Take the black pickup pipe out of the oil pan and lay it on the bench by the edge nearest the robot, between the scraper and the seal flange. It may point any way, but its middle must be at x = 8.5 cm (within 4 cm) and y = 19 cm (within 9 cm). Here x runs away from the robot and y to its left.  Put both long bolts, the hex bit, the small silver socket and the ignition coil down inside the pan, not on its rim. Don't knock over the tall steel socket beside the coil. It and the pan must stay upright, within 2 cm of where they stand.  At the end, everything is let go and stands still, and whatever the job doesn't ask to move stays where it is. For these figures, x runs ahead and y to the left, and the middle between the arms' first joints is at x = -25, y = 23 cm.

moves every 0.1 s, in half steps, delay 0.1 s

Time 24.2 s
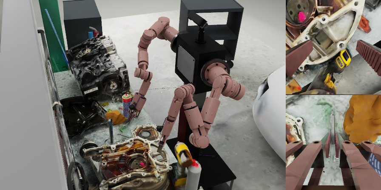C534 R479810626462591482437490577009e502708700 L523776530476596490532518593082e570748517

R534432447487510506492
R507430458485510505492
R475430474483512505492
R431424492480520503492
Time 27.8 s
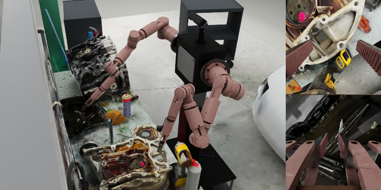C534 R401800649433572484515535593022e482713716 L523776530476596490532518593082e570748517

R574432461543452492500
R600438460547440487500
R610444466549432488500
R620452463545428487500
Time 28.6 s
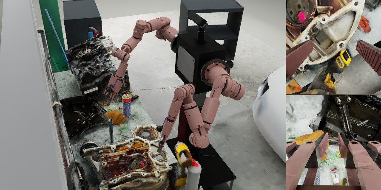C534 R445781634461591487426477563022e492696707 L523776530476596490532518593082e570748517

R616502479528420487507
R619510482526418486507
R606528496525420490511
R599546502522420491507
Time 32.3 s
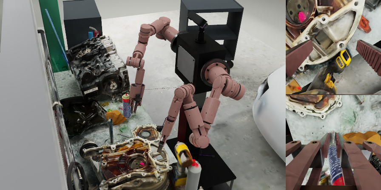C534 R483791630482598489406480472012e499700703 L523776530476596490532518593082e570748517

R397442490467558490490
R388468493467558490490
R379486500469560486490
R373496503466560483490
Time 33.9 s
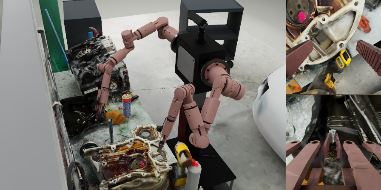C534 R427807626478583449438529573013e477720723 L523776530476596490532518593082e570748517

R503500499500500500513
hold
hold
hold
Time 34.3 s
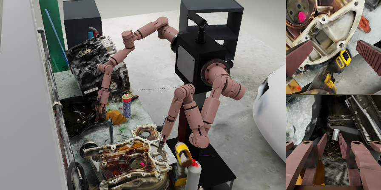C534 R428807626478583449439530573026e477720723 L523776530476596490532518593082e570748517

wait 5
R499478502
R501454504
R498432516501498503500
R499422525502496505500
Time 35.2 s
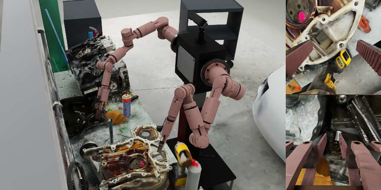C534 R428801626479583448439530573026e475717726 L523776530476596490532518593082e570748517

R482446525504490512521
R471472521506482519521
R452494527514470531533
R436506534521460542522
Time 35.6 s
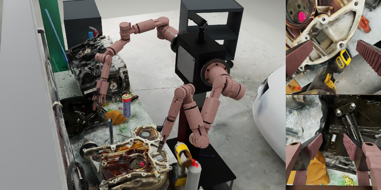C534 R425792631475583450428519567049e470709732 L523776530476596490532518593082e570748517

R442510530519468535513
R453508523516474527500
R474504512510486514500
R495502502
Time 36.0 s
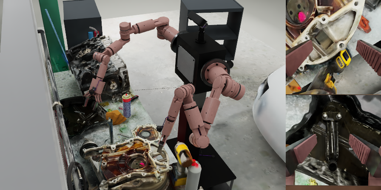C534 R413793637466582454413492549066e470709733 L523776530476596490532518593082e570748517

hold
hold
hold
R501520496498502499500
R501538492498504499500
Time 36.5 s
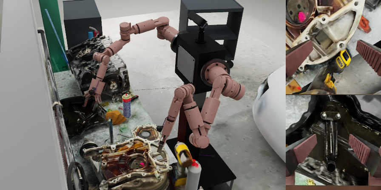C534 R413794637466582454413491549066e470710731 L523776530476596490532518593082e570748517

R501552492
R499558491
R498546493
R499532496
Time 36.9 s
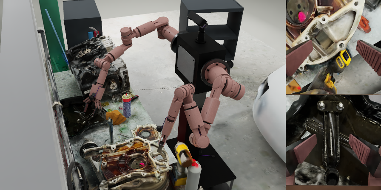C534 R412804636465582455414491550066e474717727 L523776530476596490532518593082e570748517

R501522496
R501516498
R501508498498502499460
R501502498498502499460
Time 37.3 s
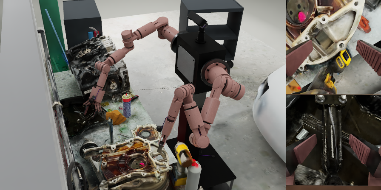C534 R412808635465582455414492551060e476720724 L523776530476596490532518593082e570748517

R500500500500500500460
R500500500500500500460
R500500500500500500460
R500500500500500500460
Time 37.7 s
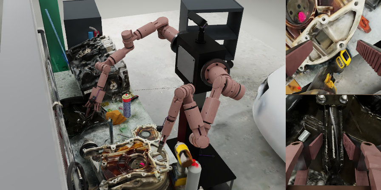C534 R412808634465582454414492551042e476720725 L523776530476596490532518593082e570748517

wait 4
R499476502
R502450501
R511424504499496502490
R523408508499494502490
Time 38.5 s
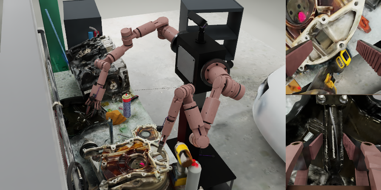C534 R414802635466582454414493551042e473715728 L523776530476596490532518593082e570748517

R542408520501490503490
R562414523501486503490
R579416529501482503490
R589416530499480502490
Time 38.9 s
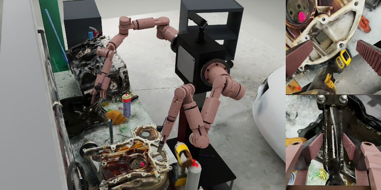C534 R426783638470582451410492543043e467700740 L523776530476596490532518593082e570748517

R594420528499480504490
R598426529501478504490
R605432528500476506490
R609438527500476506490
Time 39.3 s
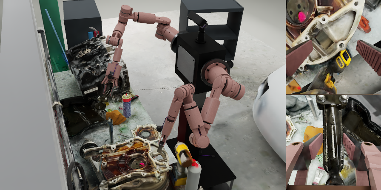C534 R447767645476581447405489528043e466684752 L523776530476596490532518593082e570748517

R615450529502476507490
R617462530499476508490
R618486528499474508490
R617506530501474509490
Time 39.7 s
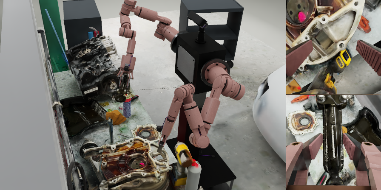C534 R473758651482580443402485510043e469674757 L523776530476596490532518593082e570748517

R602540529501476509490
R588566526504476508490
R564596528504486501490
R544614527503494497490
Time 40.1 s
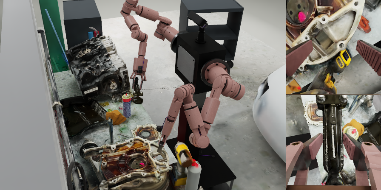C534 R492768656487580441402479495043e470673754 L523776530476596490532518593082e570748517

R519624530503504491490
R500624530500514483490
R495608526501514485490
R493590519502512488490
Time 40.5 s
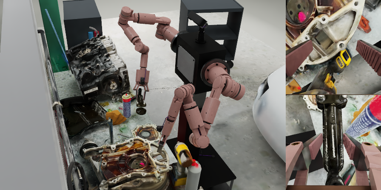C534 R495794662490581442401487499043e466688749 L523776530476596490532518593082e570748517

R497566509500508494490
R497552508499504496490
R501538503
R499528502
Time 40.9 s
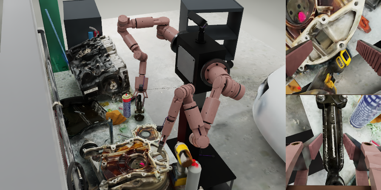C534 R494807664491582443400492504043e463700750 L523776530476596490532518593082e570748517

R502514501500500500515
R502504501500502500515
R500500500500502500514
hold
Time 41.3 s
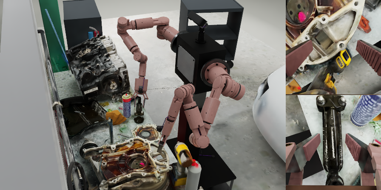C534 R494809664491581443400492505054e463703749 L523776530476596490532518593082e570748517

hold
hold
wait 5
R500478500 L495480515504500501460
R500456500 L488458532509502503460
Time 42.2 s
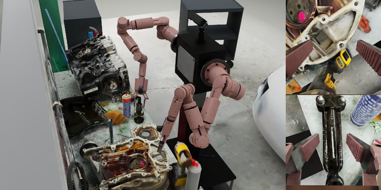C534 R494809664491582443400492505056e463702749 L523775531476597490532517593077e569747517

R512424502501500498500 L469454555511504506462e466454494
R523400506503502497500 L459460570510506508482e467450490
R523406506503504497500 L445484586505510508500
R523422508503504497500 L429502606504512508500
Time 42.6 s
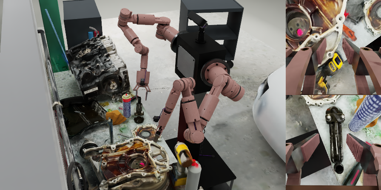C534 R498792665492583444400495506056e465688750 L516768544471596498535512593034e562740518

R508450514505502498500 L426512616502514507500e447484540
R490472516506498500500 L426514616503514510500e453486540
R474474529513498500500 L428534604504508508500
R467468539516498502500 L428554604508504507500
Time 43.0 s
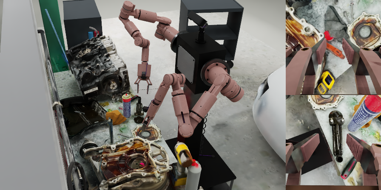C534 R500783668493585448400496506056e468679753 L502769565466594503541512590034e552738526

R468470535515498501500 L434574593511500506500
R472476530513498500500 L440590582512496507500
R484488515506500500500 L446596572513494505500
R495496502 L447600568514494503500
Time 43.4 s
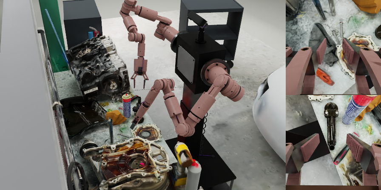C534 R493778676494591458400494502056e469673761 L484786587459591511539507592034e551748538

L461580548510494502500
L475562527508494501500
L487532512
L499510502
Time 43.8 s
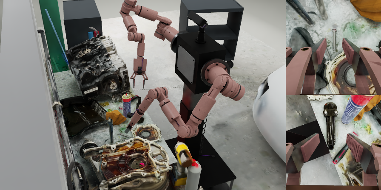C534 R493777676494591458400494503056e469673761 L477801596457589516536500593034e554756544

hold
hold
L492514505500498500490
L484530509500496500490
L487538506500498500494
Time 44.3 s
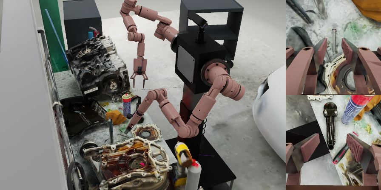C534 R493777676494591458400494503056e469673761 L475804596457589516534500594028e555757544

L490540503
L493532502
L497524501
L499514502500498500475
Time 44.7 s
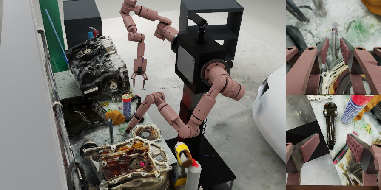C534 R493777676494591458400494503056e469673761 L473810597457589515534500594025e556759546

L500504500500498500475
L500500500500500500487
L500500500500500500493
L500500500500500500493
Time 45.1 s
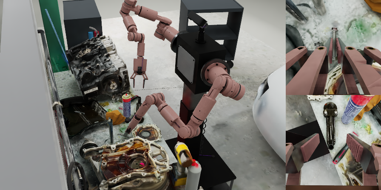C534 R493777676494591458400494503056e469673761 L473812597457589515534500594007e556759547

L500500500500500500493
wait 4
L497478508
L495454515502498501493
L479426539504490506493
L468406559507484509493
L446398561512478513493
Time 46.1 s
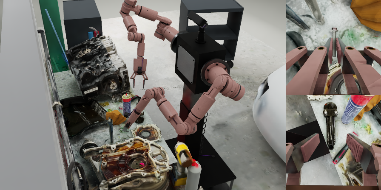C534 R493777676494591458400494503056e469673761 L470801602454588514528499596007e551756551

L430402551514472514493
L413424551516472514493
L399446555520472516493
L393480548522472515493
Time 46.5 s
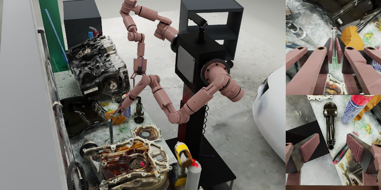C534 R493777676494591458400494503056e469673761 L454783614443581514508489599007e543748565

L391502543523472513493
L401534538526474511493
L411552540525476513493
L439566520520482509493
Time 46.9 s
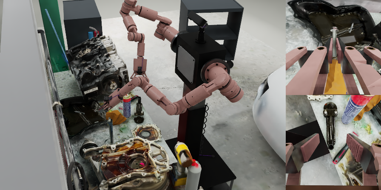C534 R493777676494591458400494503056e469673761 L431786623431571515490470595008e540744576

L459564506517488506493
L476556496511492504493
L488546493508496503493
L495538496
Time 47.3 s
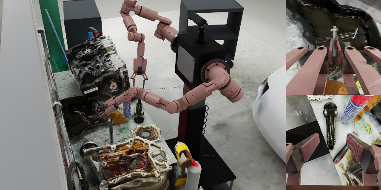C534 R493777676494591458400494503056e469673761 L423797624427566516484460590007e541745580

L499530496
L501514498500500500514
L500504500500500500514
L500500500500500500511
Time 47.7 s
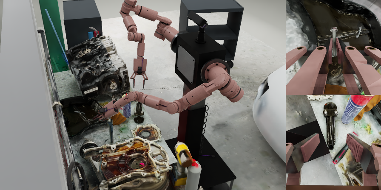C534 R493777676494591458400494503056e469673761 L422803624426565517484458589013e542746581

hold
hold
hold
hold
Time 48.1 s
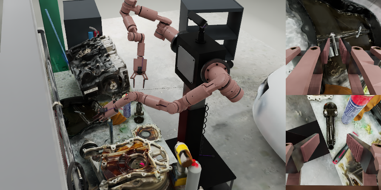C534 R493777676494591458400494503056e469673761 L422803624426565517484458589020e542746581

hold
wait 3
L503476503
L504450508
L520436516498500495500
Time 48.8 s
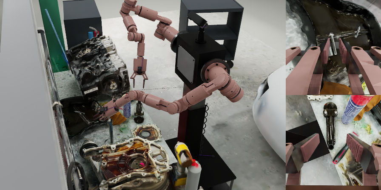C534 R493777676494591458400494503056e469673761 L423800625427566517483458589020e542746581

L536430519495500492500
L555440501495500492500
L571454479495500492500
L594466464494500487500
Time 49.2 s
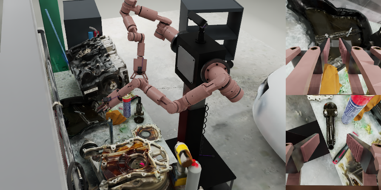C534 R493777676494591458400494503056e469673761 L432786625430570514481463591020e542746579

L609474457491500484500e512524462
L610492449489502483505e513524458
L611508441487506483505
L596536429482510480508
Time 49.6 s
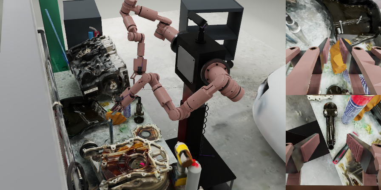C534 R493777676494591458400494503056e469673761 L456782615440579509477472593022e545752571

L580556421475514480506
L571564415473514482508
L566568413475516480506
L550554433480512484500
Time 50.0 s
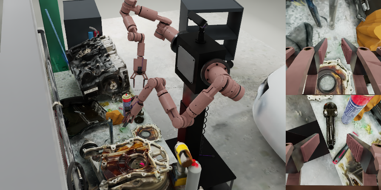C534 R493777676494591458400494503056e469673761 L473794598452588499485493599031e549757562

L535538451485508488500
L516518478494504493500
L505504493
hold
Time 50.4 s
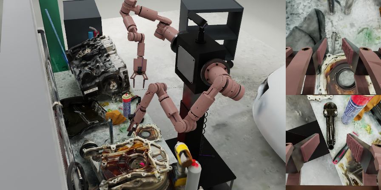C534 R493777676494591458400494503056e469673761 L479801589459591494490502599033e552759556

hold
hold
L500520500500502500484
L498538499501504498484
L499544497501502498490
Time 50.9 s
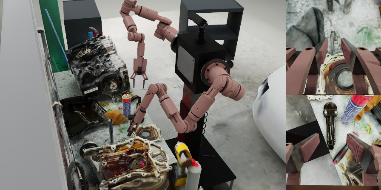C534 R493777676494591458400494503056e469673761 L479802590459591495490501600028e552759556

L497544497
L497536497
L498526499
L498512499500500500483
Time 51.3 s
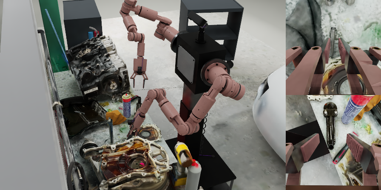C534 R493777676494591458400494503056e469673761 L478811590459591495491501600017e555762555

L501504498500500500483
L500502500498500499492
L500500500498500499494
L500500500500500500494
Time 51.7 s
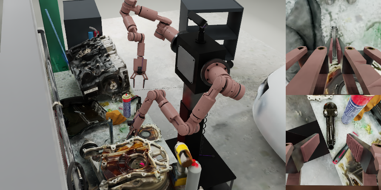C534 R493777676494591458400494503056e469673761 L477812589459591495491502600007e556762555

L500500500500500500494
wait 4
L494476511502502501494
L489454524
L474430554502506507494
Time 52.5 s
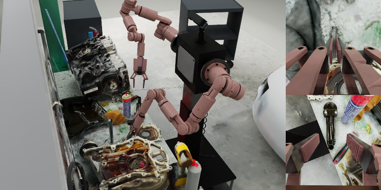C534 R493777676494591458400494503056e469673761 L478810590460591495492502600007e554761556

L462414582505510510494
L450412584510510514494
L442414577513508517494
L418424562517500519494
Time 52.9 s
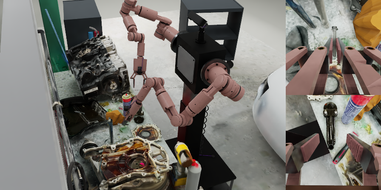C534 R493777676494591458400494503056e469673761 L469793606452588502498496600007e546753564

L393434553518492520494
L384460545518488520494
L380480543521488518494
L392518539522488516494
